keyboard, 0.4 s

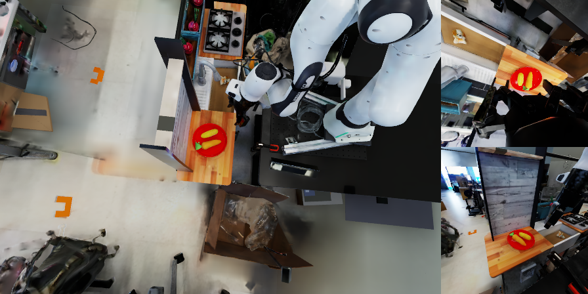R 76 972 361, -26 96 -10, 35 -1 -94, 87. Camera 1144, 2 98 21, 100 -2 0

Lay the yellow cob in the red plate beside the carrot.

> x1
